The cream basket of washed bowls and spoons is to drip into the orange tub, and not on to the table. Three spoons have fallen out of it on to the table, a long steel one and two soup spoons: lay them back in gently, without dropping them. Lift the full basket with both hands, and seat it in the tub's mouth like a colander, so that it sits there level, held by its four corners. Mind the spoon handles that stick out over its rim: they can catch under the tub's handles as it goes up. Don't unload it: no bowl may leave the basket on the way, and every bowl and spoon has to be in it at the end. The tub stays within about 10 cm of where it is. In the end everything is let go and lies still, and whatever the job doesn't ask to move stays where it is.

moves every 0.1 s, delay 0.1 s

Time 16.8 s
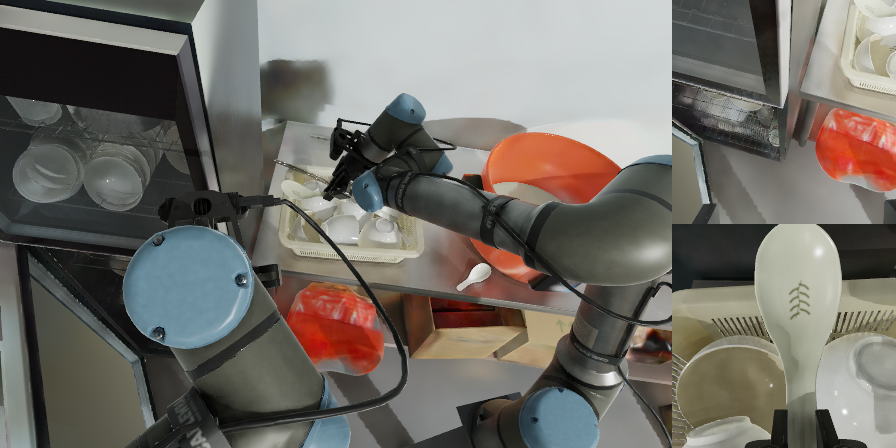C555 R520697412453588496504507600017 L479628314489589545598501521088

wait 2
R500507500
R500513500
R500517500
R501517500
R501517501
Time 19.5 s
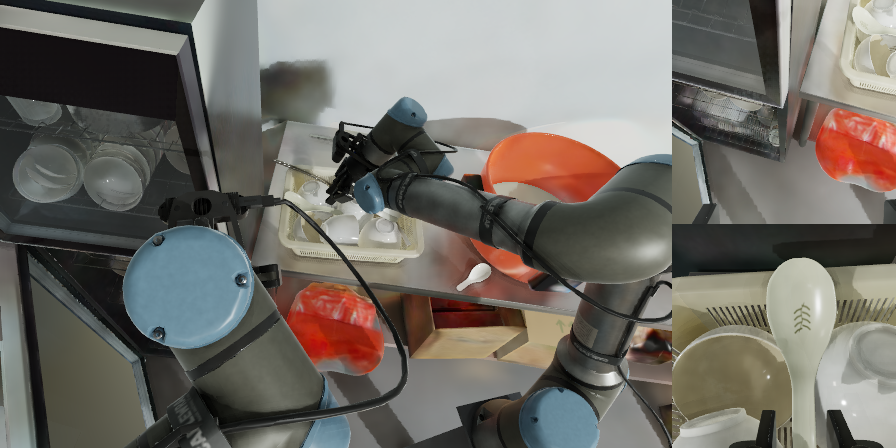C555 R522698412453588496504507600030 L479628314489589545598501521088

R501487500
R500494500
R500498501
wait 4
R500500505
R502502519501501498500
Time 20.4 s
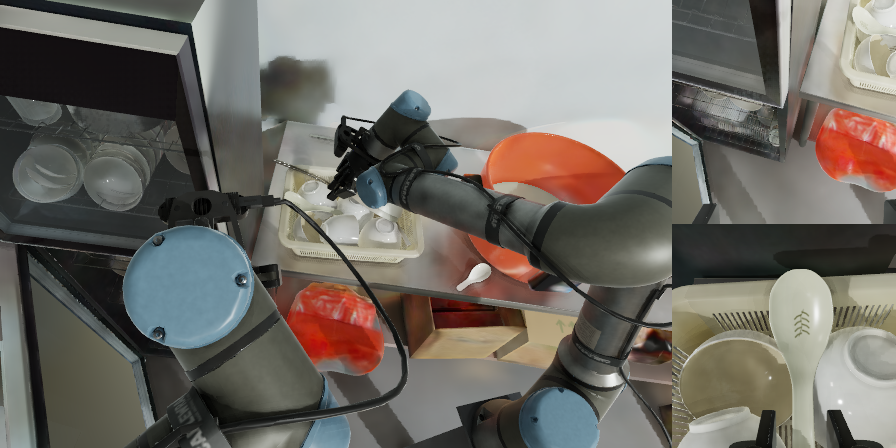C555 R522694412453588496504507600030 L479628314489589545598501521088

R504506539502503495500
R508511558503504492500
R513515573504505491500
R520518583504505490500
R527522589505505488500
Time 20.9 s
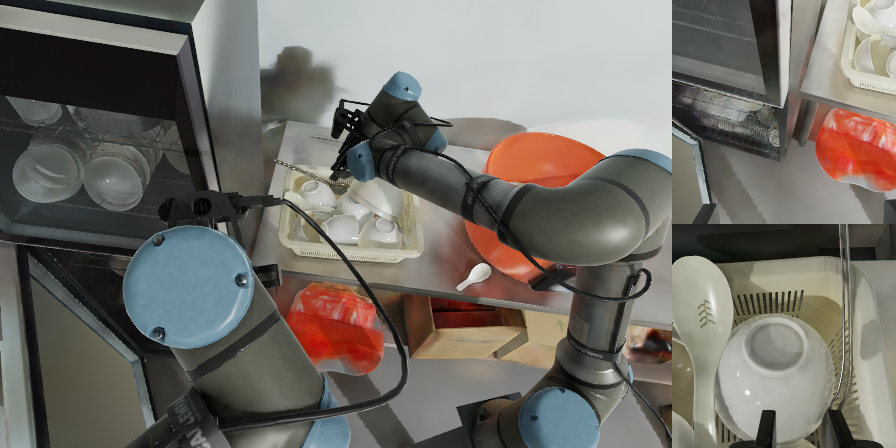C555 R526698439463593503511501599030 L479628314489589545598501521088

R534525590504505487500
R541528587504505487500
R546528581503506488500
R548528571503505488500
R547526560502504489500
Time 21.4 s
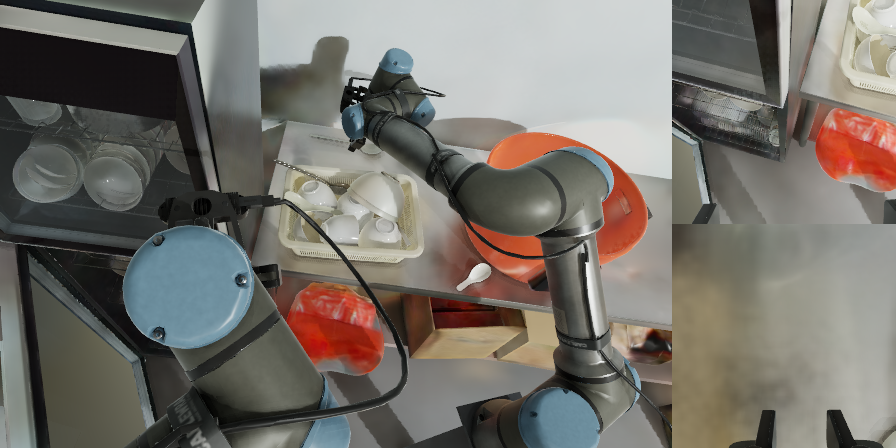C555 R542708474480597511517493598030 L479628314489589545598501521088

R542524547502503490500
R534519535501503493500
R522513521501502495500
R510507509
R503504501
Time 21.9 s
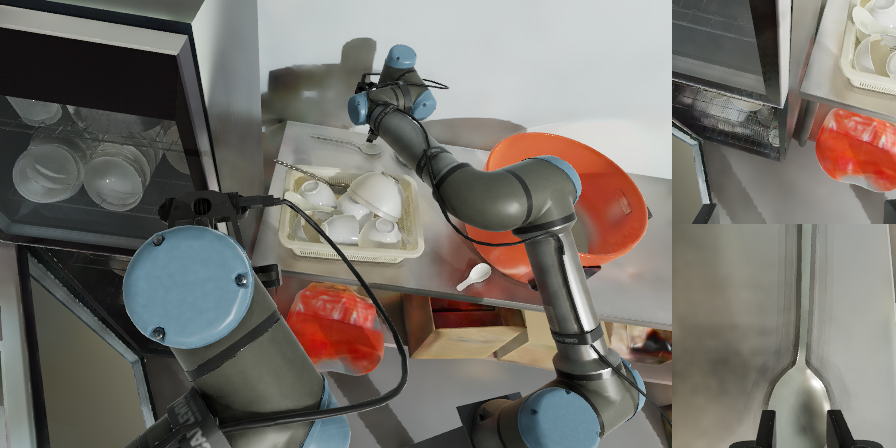C555 R557716492493599514521488597030 L479628314489589545598501521088

R500502500
R500502500
hold
R500503499
R500502499
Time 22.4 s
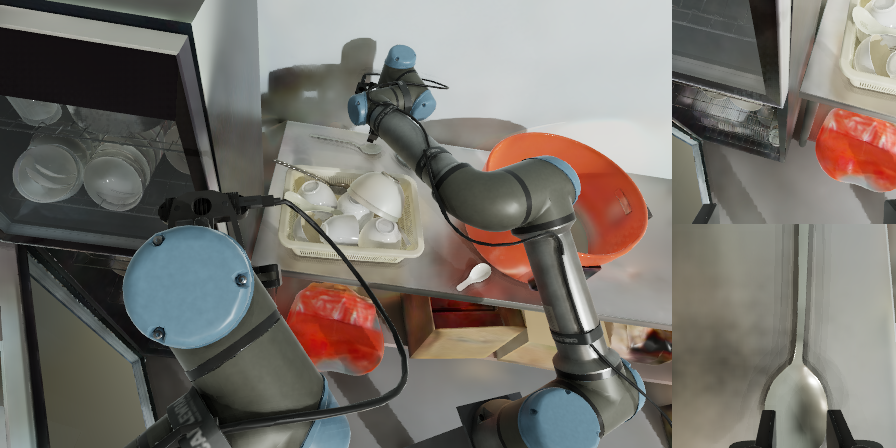C555 R557717492493599514521488597030 L479628314489589545598501521088

hold
hold
hold
R494502502500501501494
R489505504500501501494
R485507506499502502495
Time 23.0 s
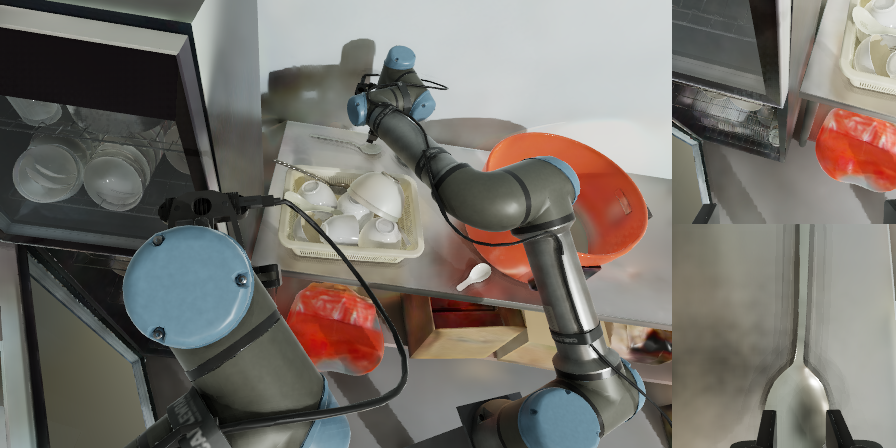C555 R557717492493599514521488597027 L479628314489589545598501521088

R486507505
R487508505499503501500
R487509504
R487510504500503501500
R488509504
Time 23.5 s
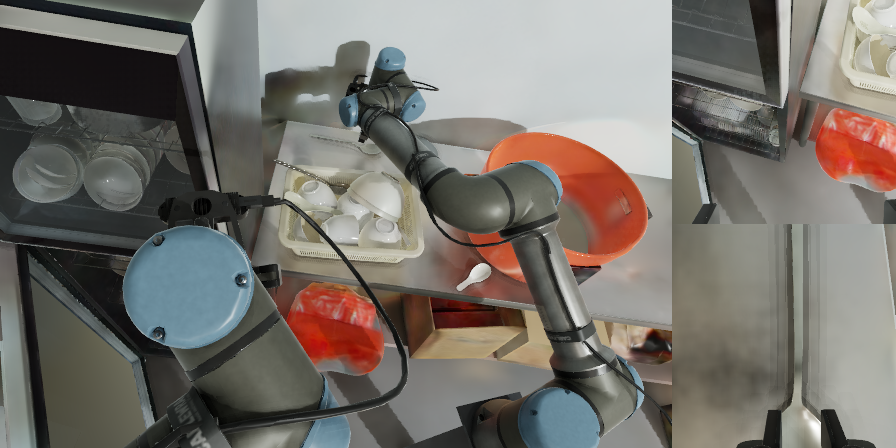C555 R550721495492599513524489596024 L479628314489589545598501521088

R489511504500502502500
R490512505
R491514504
R493510503
R496509501499501500500
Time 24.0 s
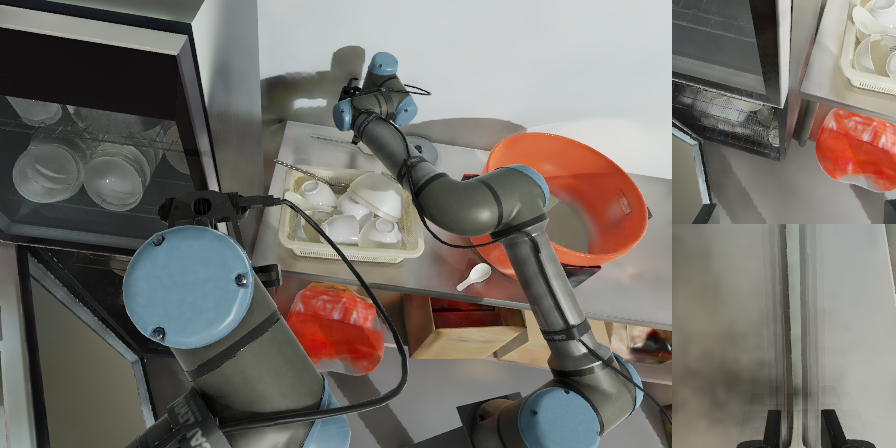C555 R546726497490599514526489596024 L479628314489589545598501521088

R498508501
R498510501
R498511501
R498510501
R499509501
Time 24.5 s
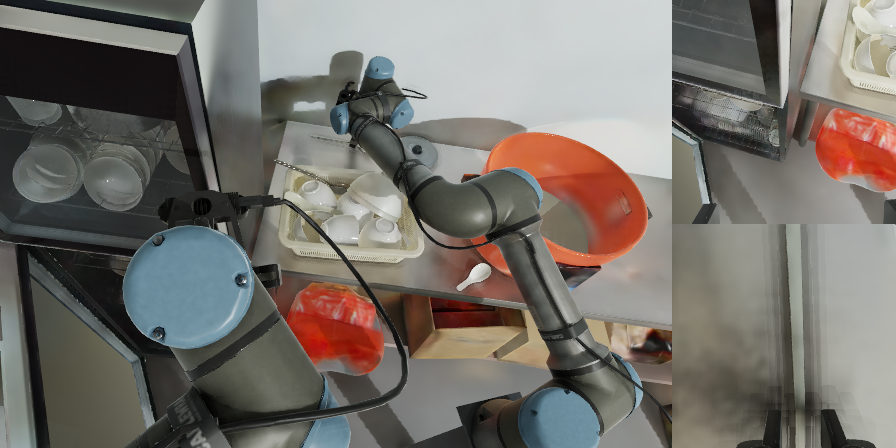C555 R545730497490599513527490596024 L479628314489589545598501521088

R499504501500500501475
R500501500500500500475
R500499500500500500478
R501500500500500500494
R500500500500500500494
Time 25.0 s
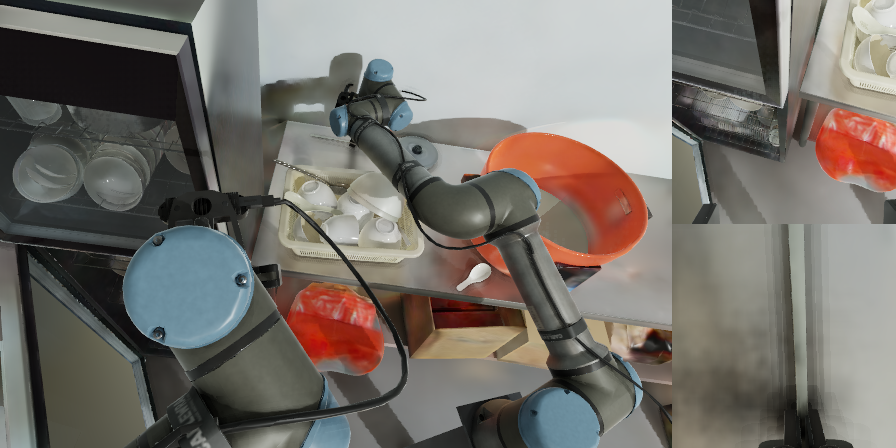C555 R545731498490599513527490596006 L479628314489589545598501521088

R500500500500500500494
R500494499500498500494
R500488497500496500494
R499482497500495500494
R499481497500495500494
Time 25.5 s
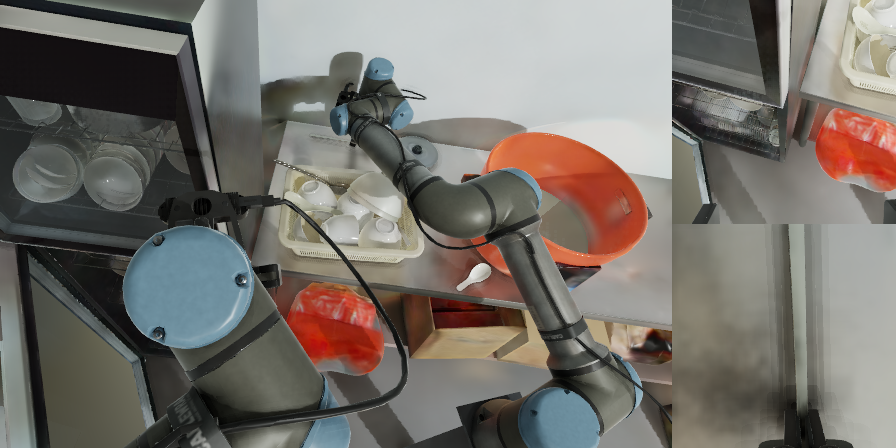C555 R545729497490599513524490596006 L479628314489589545598501521088

R499481497501495501494
R499482497501495501494
R499482496501491501494
R499483496500486500494
R499485496500486500494
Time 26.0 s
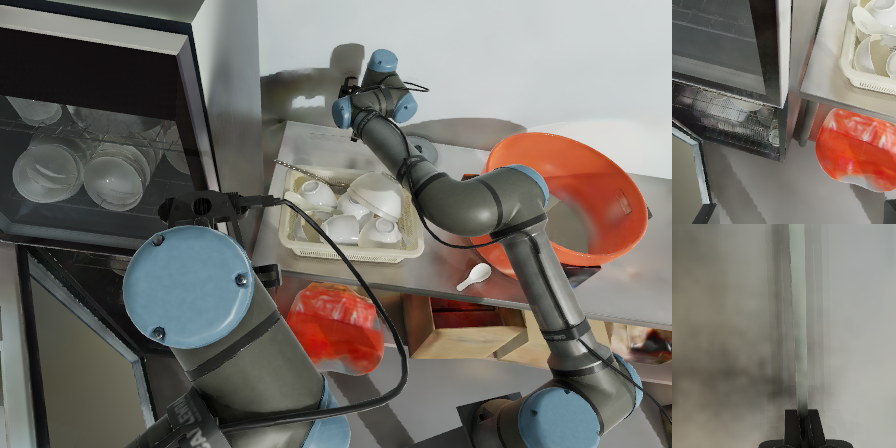C555 R544722495488599512514490598006 L479628314489589545598501521088

R500485496500486500494
R500485495500486500494
R500484495500486501494
R499485495500486501494
R499484494500485501494
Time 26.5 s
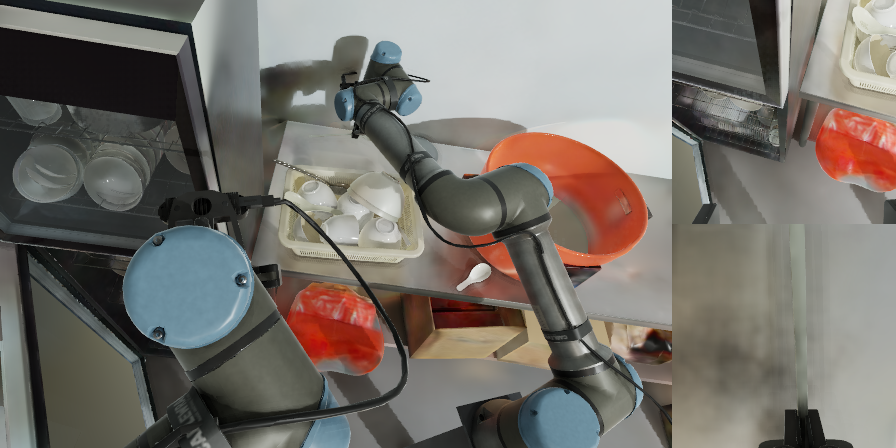C555 R544716493486599508490490599006 L479628314489589545598501521088

R499484494501486500494
R500484494501486500495
R500484494501486500495
R499485493500486500495
R499484493500486500494
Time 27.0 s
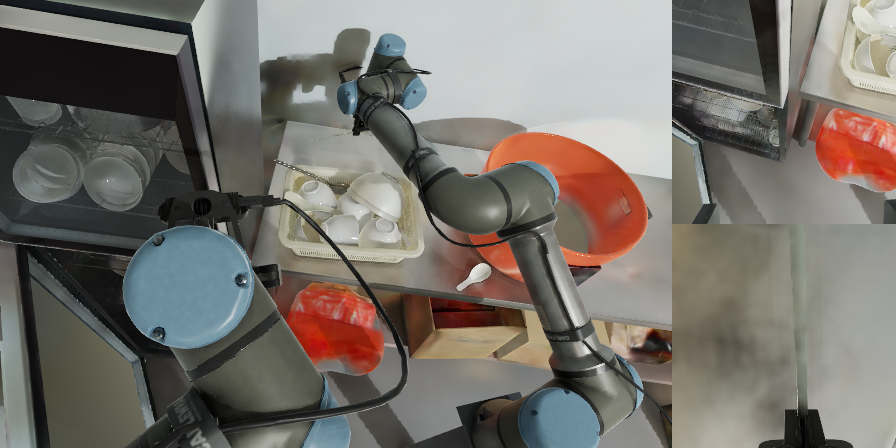C555 R544711490484599505469490595006 L479628314489589545598501521088

R498484493500485500494
R498484493500486501495
R498484493500486501495
R499484492500486501495
R500485492501486500495
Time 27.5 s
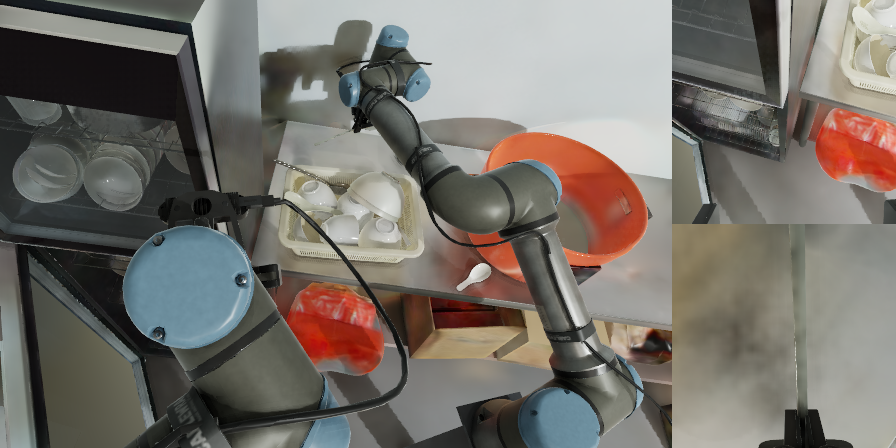C555 R543705486483599501447490584006 L479628314489589545598501521088

R499485492501487500495
R499486492500487500495
R499490495500492500495
R499495498500497501494
hold
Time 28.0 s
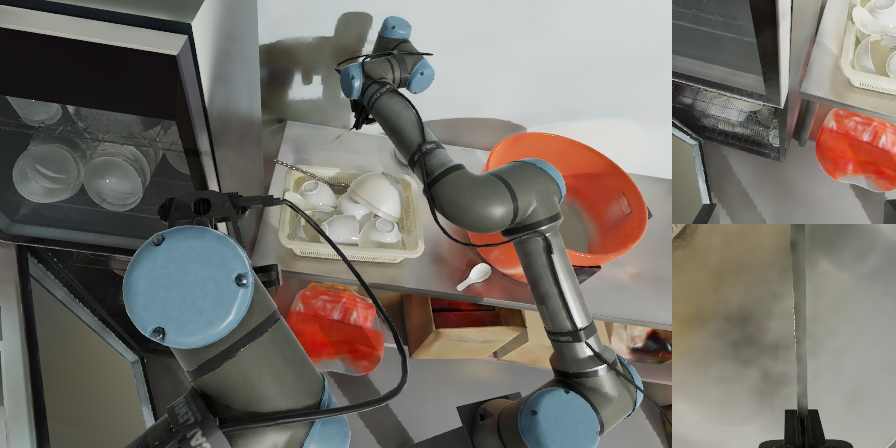C555 R543700483483599498435490575006 L479628314489589545598501521088

R499497501
R500498501
R500498501
hold
hold
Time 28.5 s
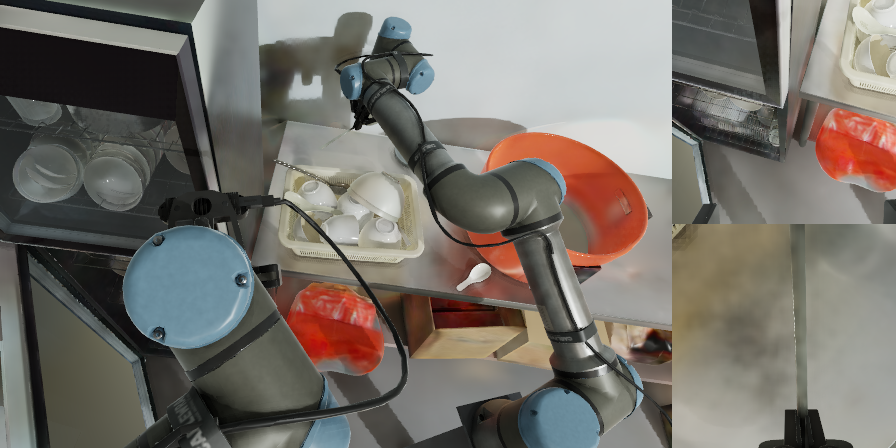C555 R543700483483599498435490575006 L479628314489589545598501521088

hold
R499500499500499500495
R497499496500496499495
R494497491500492499495
R490495486501488499495
R487492482501484499495
R484491478501480498495
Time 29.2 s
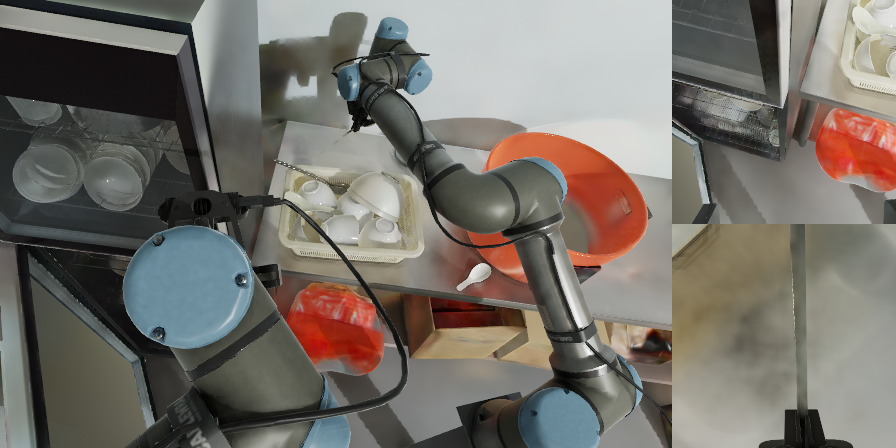C555 R541700480484599497427490568006 L479628314489589545598501521088

R482490474500476498495
R482490469500474498495
R481489466500471498495
R481488463500469498495
R481488461500467498495
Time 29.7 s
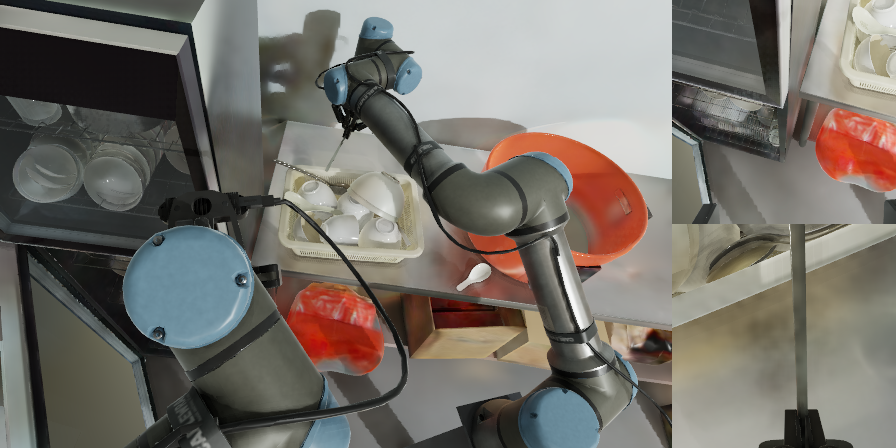C555 R533696467489599492406493534006 L479628314489589545598501521088

R482488458499466499495
R483488457499465499495
R484488456498464499495
R486488455498463499495
R488489454498463499495
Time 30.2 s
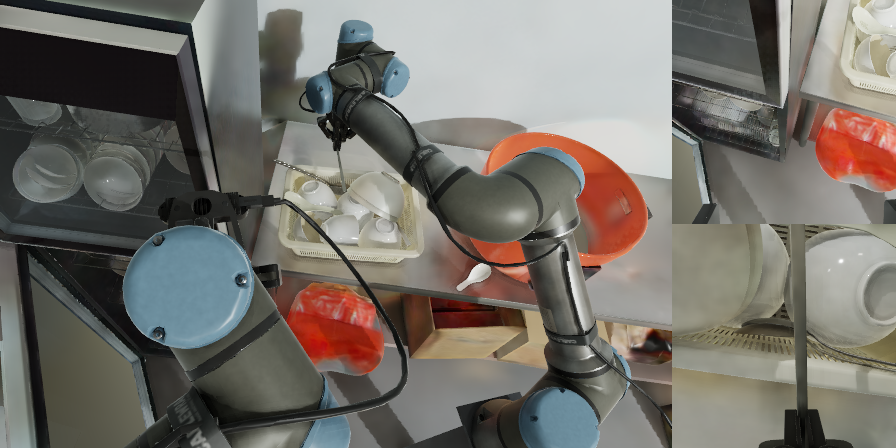C555 R526691448497599486402494481006 L479628314489589545598501521088

R490489454497464500495
R492490455497465500495
R494490457497466500495
R496491459497467500495
R498492461496469500495
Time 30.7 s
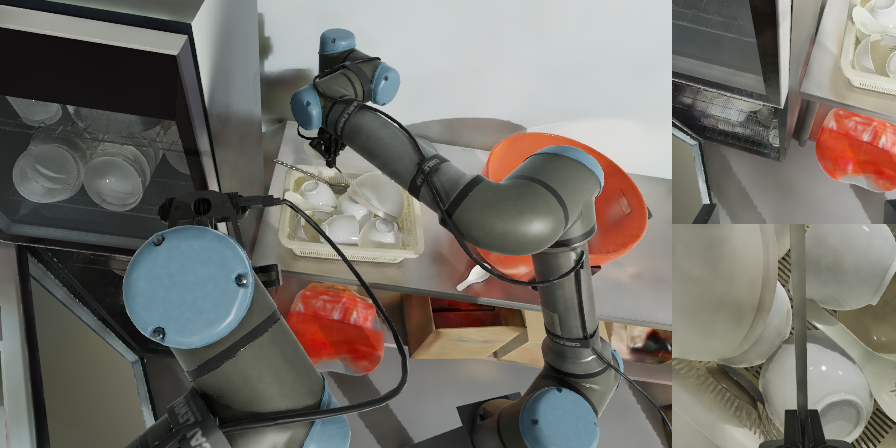C555 R522687428506598482427492432006 L479628314489589545598501521088

R499493464496472500495
R500494467497475500495
R500494472497478501495
R501495476497480501495
R501496481497484500495
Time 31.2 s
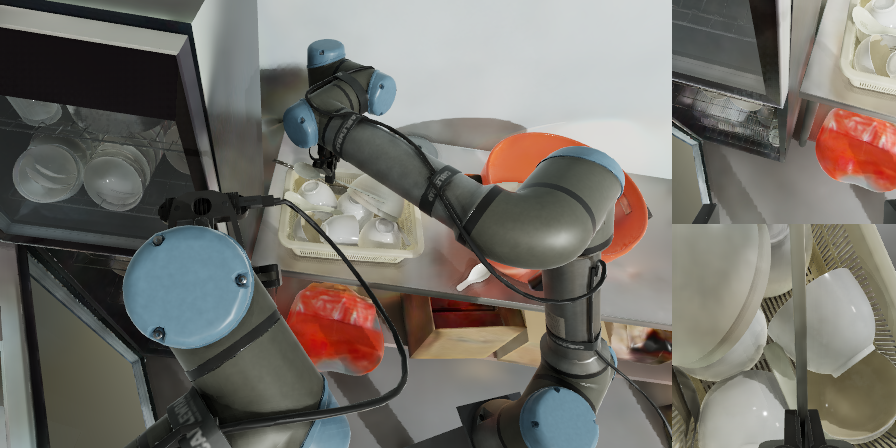C555 R522684413514597481464487408006 L479628314489589545598501521088

R501497485498488500495
R500498491499493500495
R500498495500497500495
R499498498
R500498499
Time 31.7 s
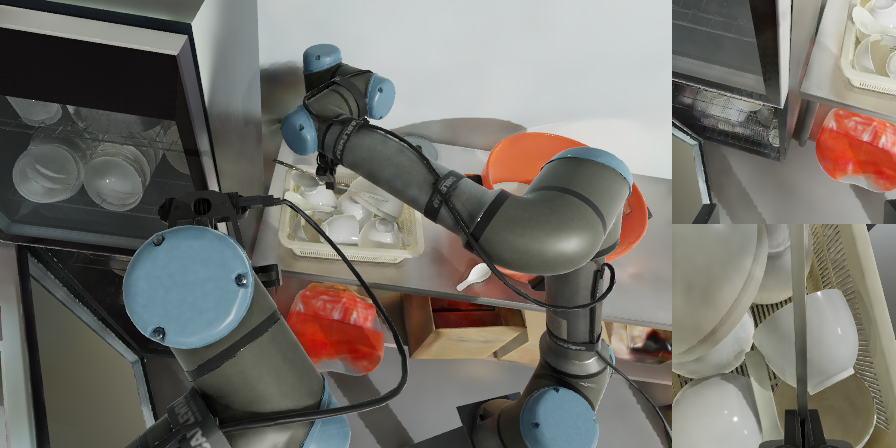C555 R522684409516597480474485405006 L479628314489589545598501521088

hold
hold
hold
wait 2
R500506500
R500512500
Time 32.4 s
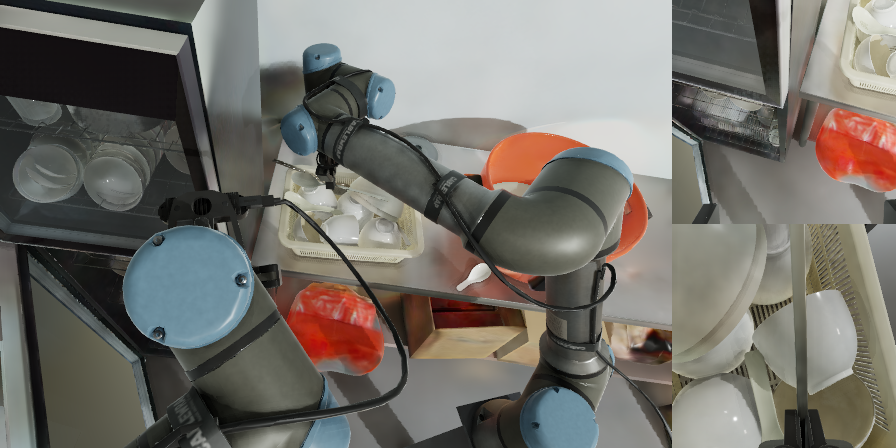C555 R522684408516597481474485405006 L479628314489589545598501521088

R500517500
R500518500
R500519500
R500519501
R500519501
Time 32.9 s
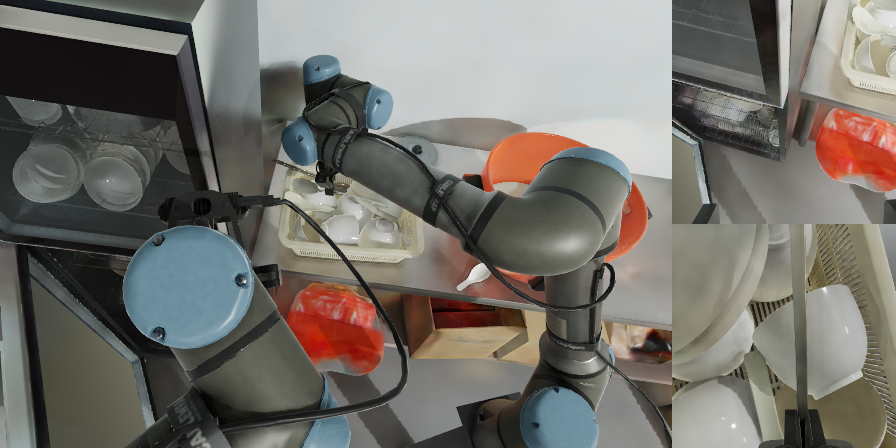C555 R522690408516597481474485405006 L479628314489589545598501521088

R500518500
R500518500
R500518500
R500519500
R500519500
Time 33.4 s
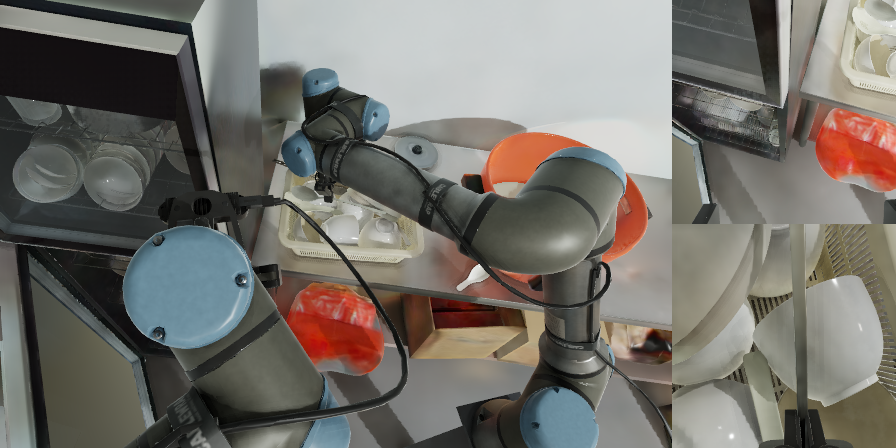C555 R522697408516597481474485405006 L479628314489589545598501521088

R500519500
R500517501
R500515500
R500514500
R500512500
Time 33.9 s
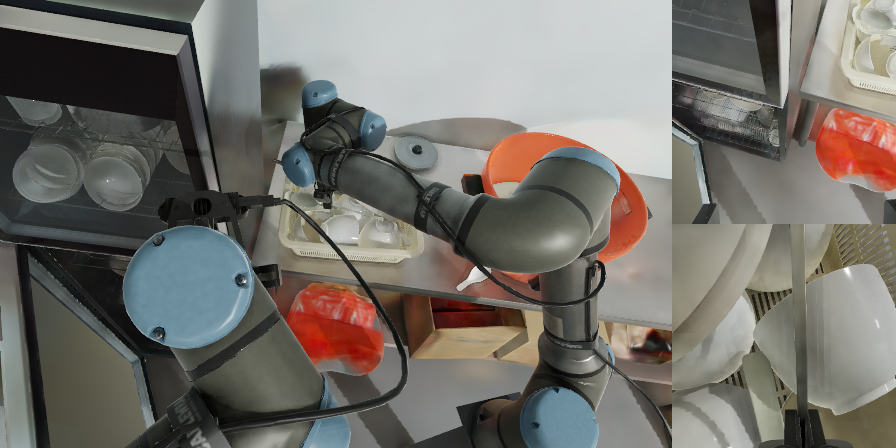C555 R522704408516597481474485405006 L479628314489589545598501521088

R500511501
R500506501500500500514
R500503500500500500513
R500501500500500500513
hold
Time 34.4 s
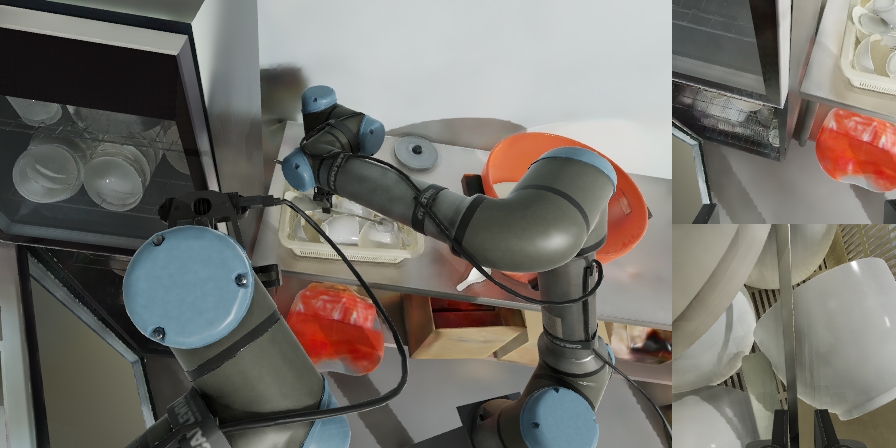C555 R522707408516597481474485405018 L479628314489589545598501521088

R500495501
R500489501
R499484501
R499483501500500500515
R499483502500500500515
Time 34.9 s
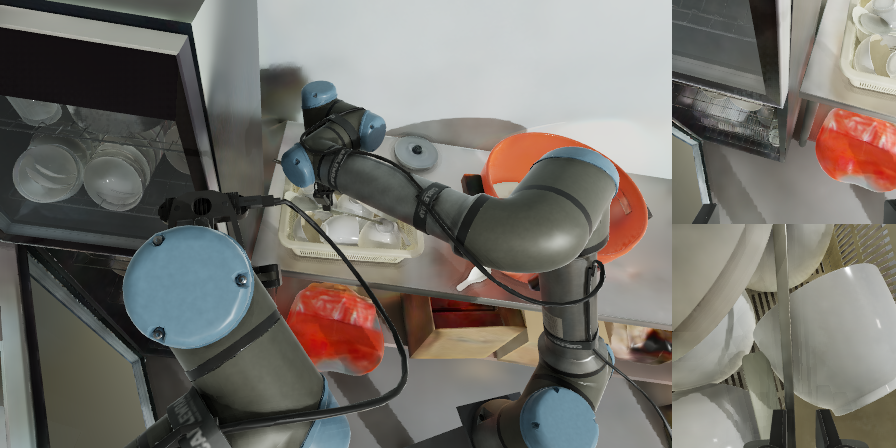C555 R522703408516597481474485405019 L479628314489589545598501521088

R499483502500500500514
R499483502
R499483501
R500483501
R500483501
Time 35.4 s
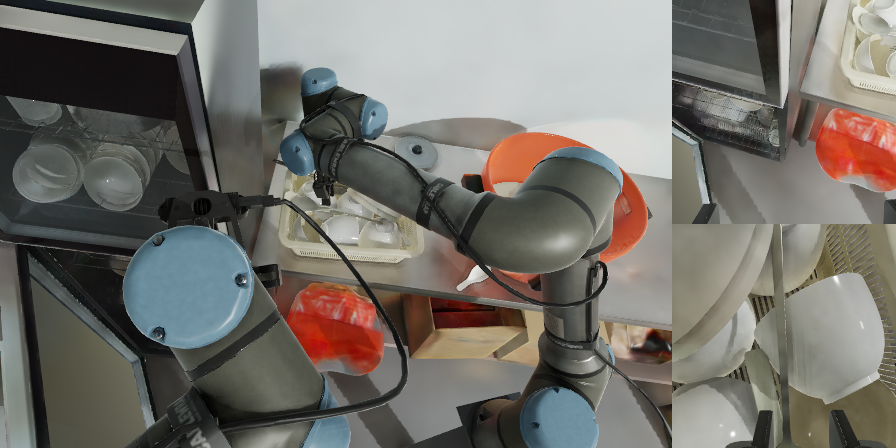C555 R522695409516597481474485405033 L479628314489589545598501521088

R500489501
R500494501
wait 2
R503499501500499501500
R512497500500497502500
R525495499500493503500
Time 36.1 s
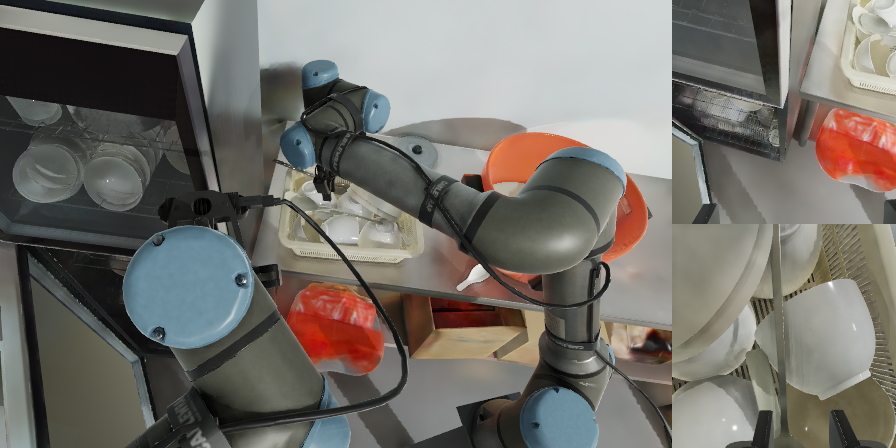C555 R522692409516597481475485404033 L479628314489589545598501521088

R540493496500490504500
R552492494501487505500
R564492490502485506500
R572494485502483506500
R579497479502481506500
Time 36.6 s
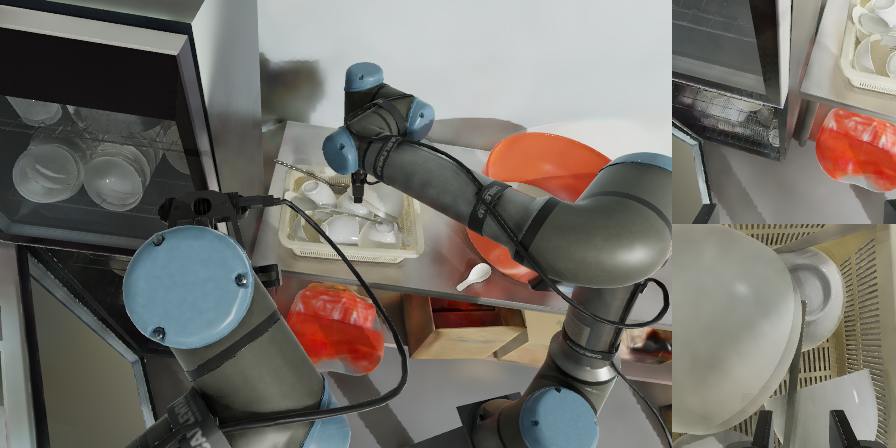C555 R547689406512598485497486401033 L479628314489589545598501521088

R582501472503480506500
R584506466504479505500
R583510461504479505500
R580515458504478504500
R575518456504479504500
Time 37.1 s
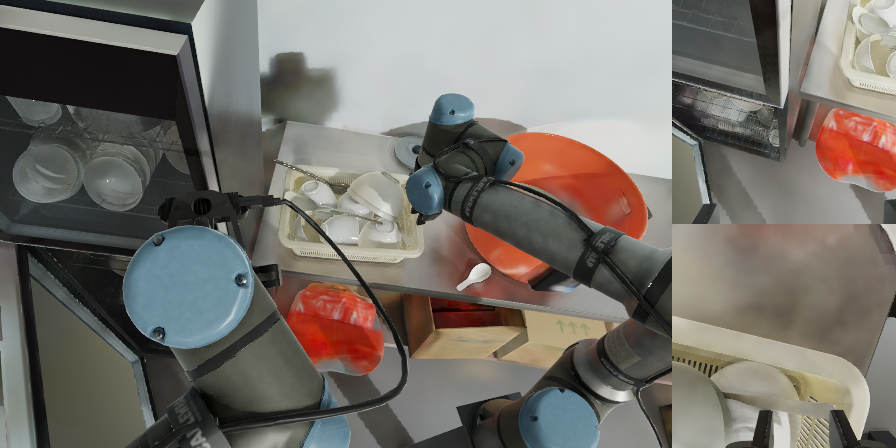C555 R581691392507599493527491404033 L479628314489589545598501521088

R568521455504481503500
R560522457504483502500
R551522460504485501500
R540520467504487501500
R530516474502491501500
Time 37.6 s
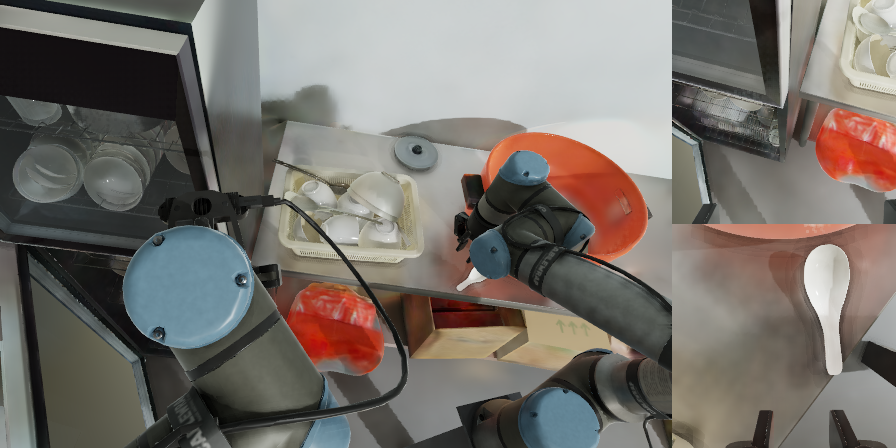C555 R609701373504600501553498415033 L479628314489589545598501521088

R518510484501494500500
R508505493
R501501499
hold
hold
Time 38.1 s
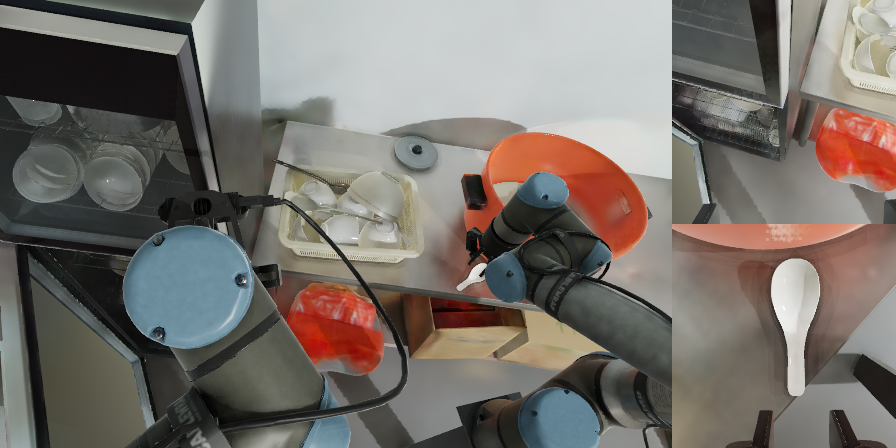C555 R616704368504600503558500419033 L479628314489589545598501521088

hold
R500507500
R500513500
R501517500
R501517500
R501517500
R501517500
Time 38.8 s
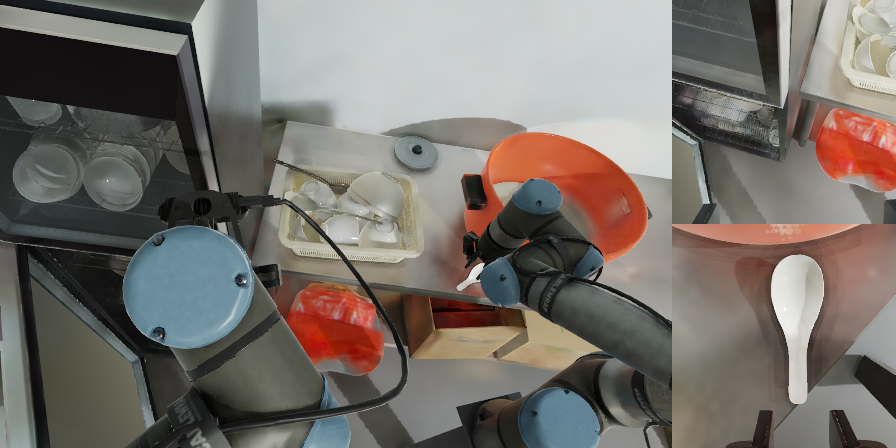C555 R616709368504600503559500419033 L479628314489589545598501521088

R502517500
R502517500
R502517500
R501517500
R501517500
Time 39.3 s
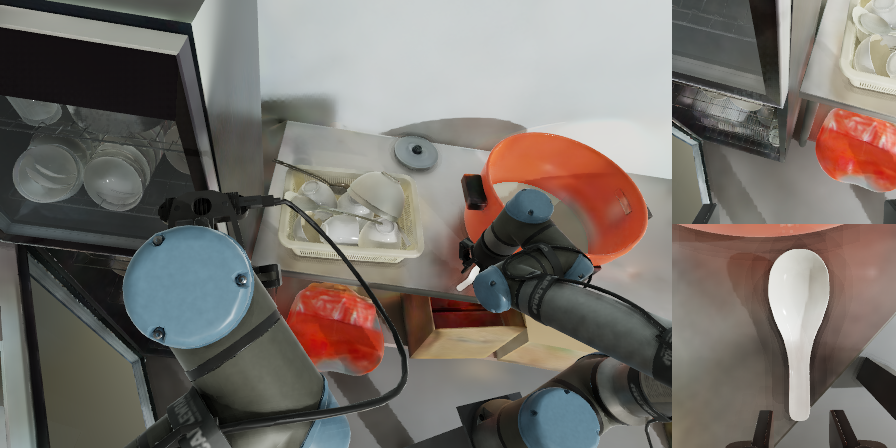C555 R616717368504600503559500419033 L479628314489589545598501521088

R501517499
R501517500
R501517500
R501517500
R502516499
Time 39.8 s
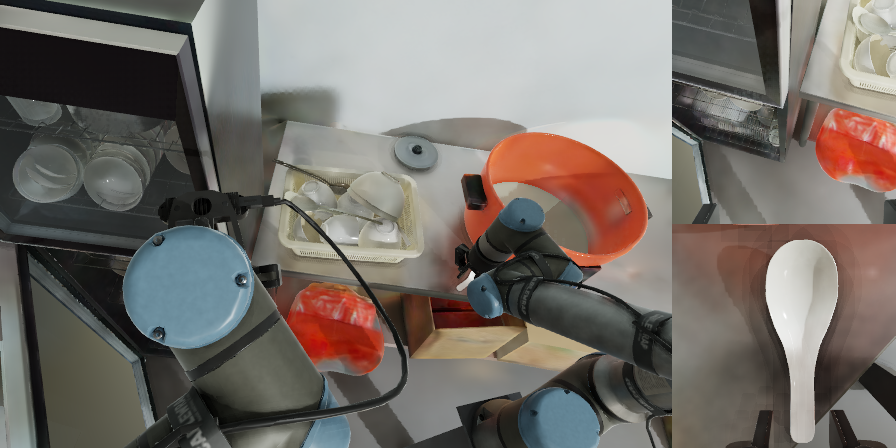C555 R616724368504600503559500419033 L479628314489589545598501521088

R502511499
R501505500
R500505500
R501509500
R501511500
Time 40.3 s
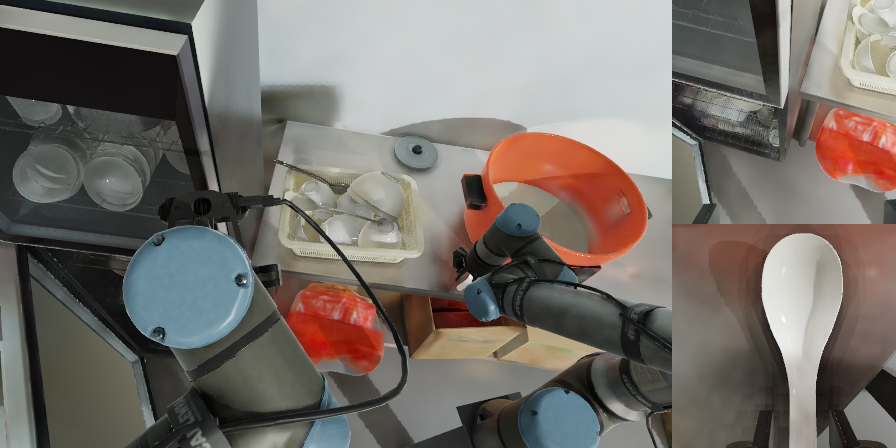C555 R617728368504600503559500419033 L479628314489589545598501521088

R501509500
R500505499500500500466
R501501499500500500466
R501500499500500500469
R500500500500500500484
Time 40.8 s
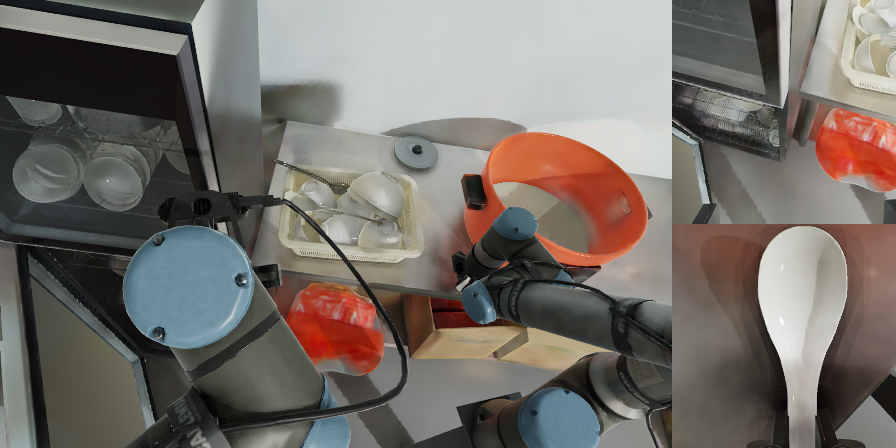C555 R617731368504600503559500419016 L479628314489589545598501521088

R500500500500500500485
R500500500500500500485
R498494501
R496488502
R495484503
R495484503
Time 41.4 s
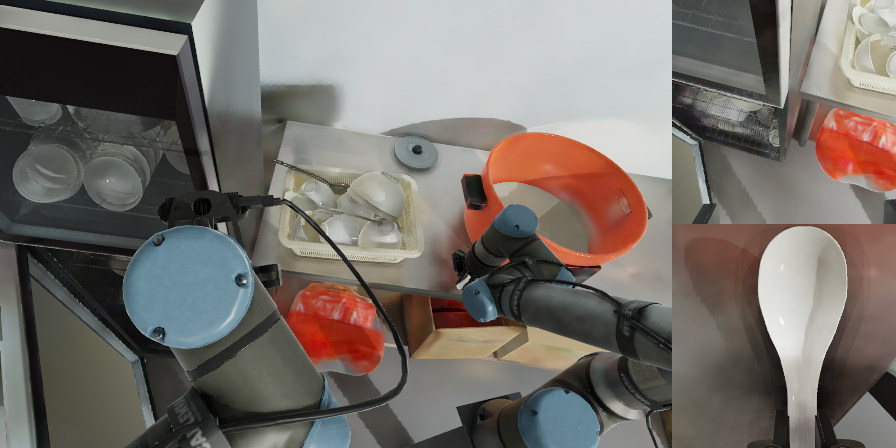C555 R616728369504600502559500419016 L479628314489589545598501521088

R495484503
R495484503
R495484503
R496486503
R495486503
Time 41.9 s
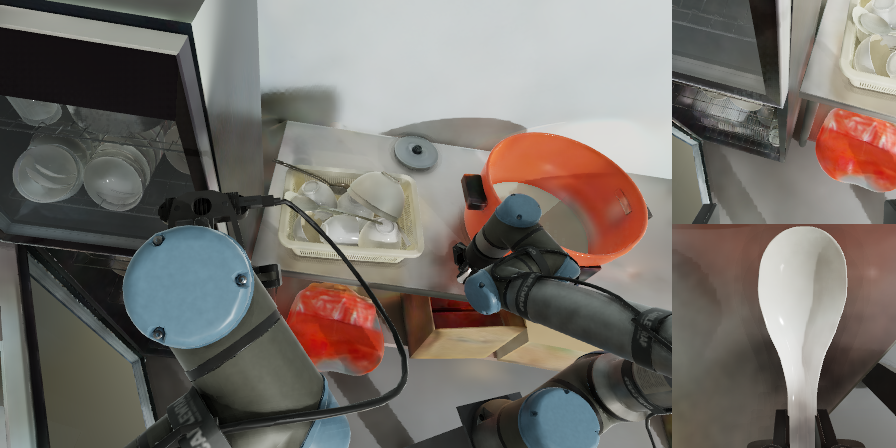C555 R614722370504600502559500419016 L479628314489589545598501521088

R495486503
R495484503
R495484503
R495484503
R495484503
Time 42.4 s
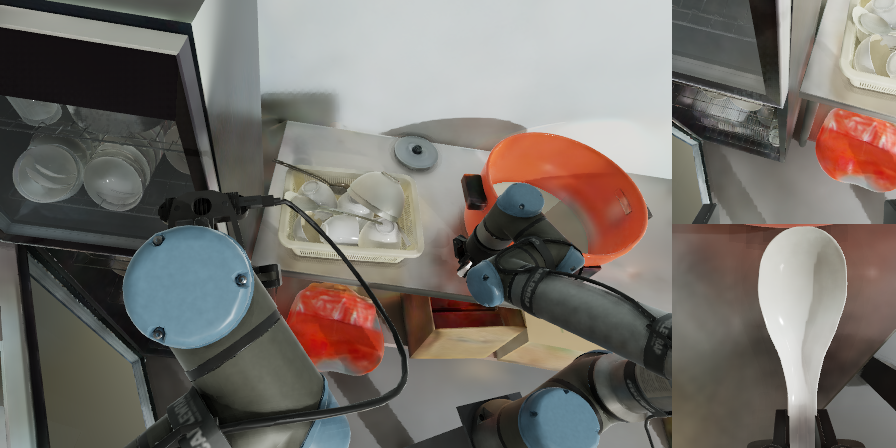C555 R612715371504600502559500419016 L479628314489589545598501521088

R495484503
R495485503
R495485503
R496484502
R495484502
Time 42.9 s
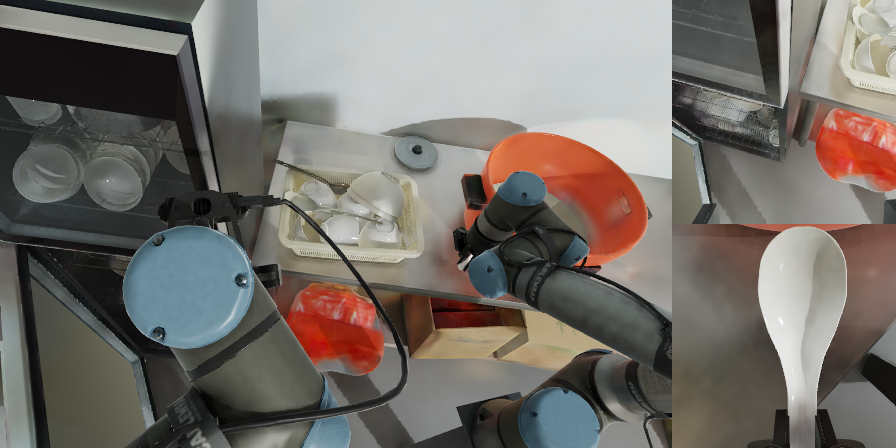C555 R610708372504600502559500419016 L479628314489589545598501521088

R495484503
R496488503
R498493501
hold
hold
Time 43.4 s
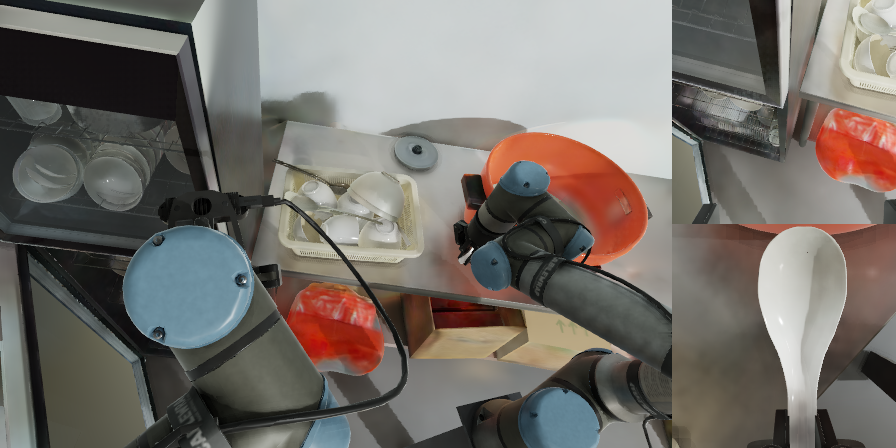C555 R608703373504600503559500419016 L479628314489589545598501521088

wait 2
R496498503
R485493511500502501490
R469485523499503503490
R451479533498505505490
R436474541497505506490
R423472546497506506490
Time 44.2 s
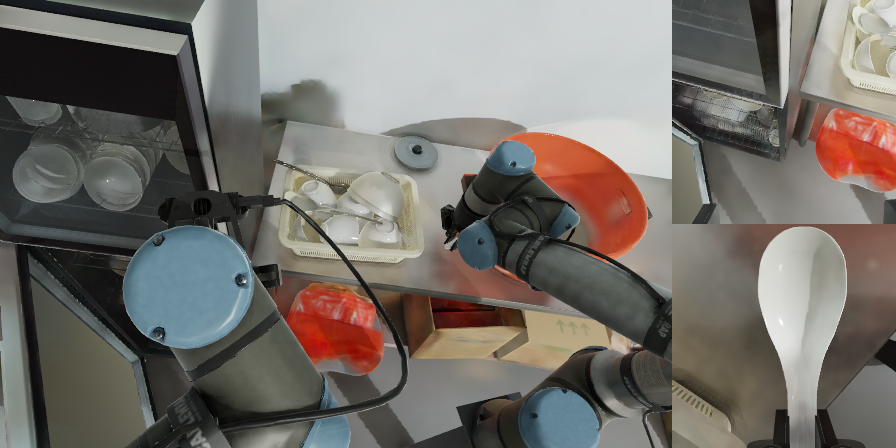C555 R596697382500600501555501417016 L479628314489589545598501521088

R412471548496507506490
R405473546495507507490
R400476542494507507490
R401480537494507507490
R403484531494507506490
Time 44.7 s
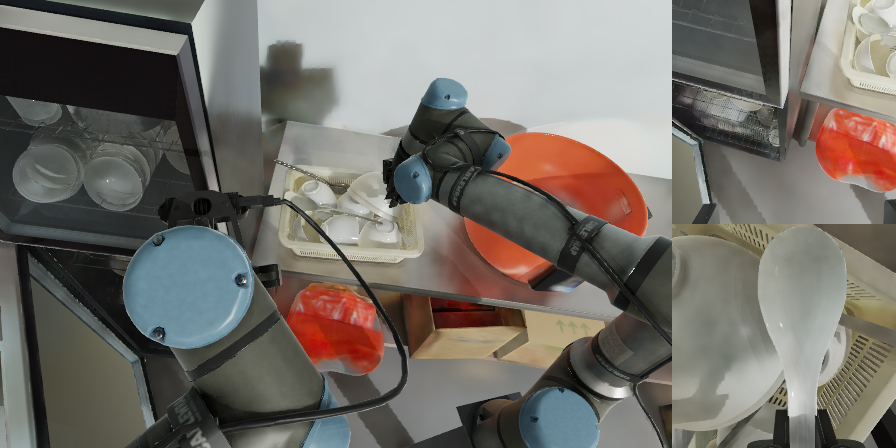C555 R550684404489599494545500411016 L479628314489589545598501521088

R409488525494507505490
R419492517494505504490
R432495512495505503490
R449497507496503503490
R468499504497502502490
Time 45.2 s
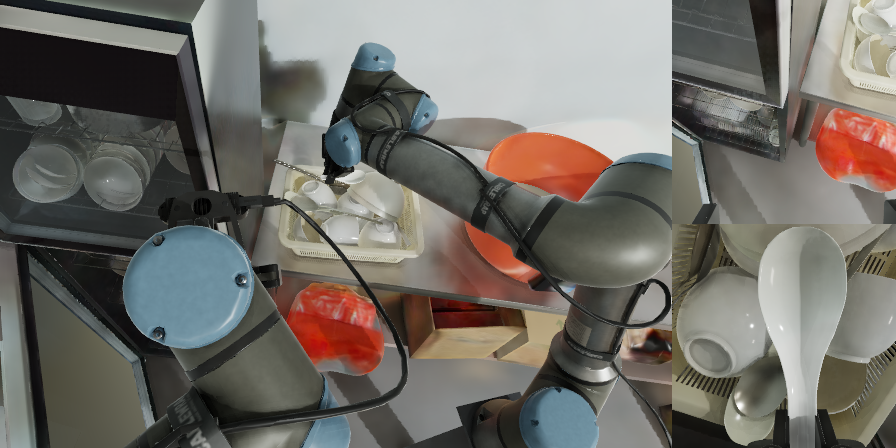C555 R517680411482598488538495407016 L479628314489589545598501521088

R486501501
R496501500
hold
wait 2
R500507500
R500513500
